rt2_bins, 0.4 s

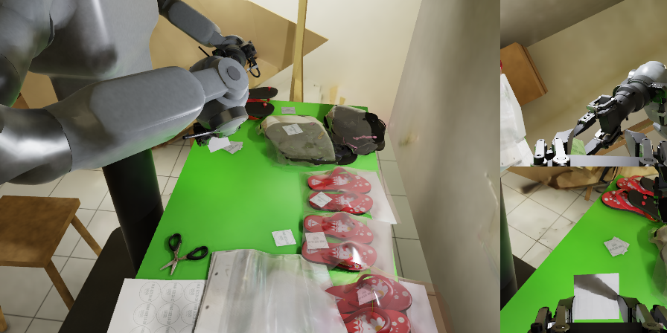R 243 -44 237, -18 63 -76, 85 49 20, 47. L 255 106 281, 22 -97 9, -44 -1 90, 59. Camera 417 -737 748, -11 76 -64, 99 14 0

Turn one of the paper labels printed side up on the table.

0 139 126 165 152 153 90 130 133 85 129 66 150 95 88
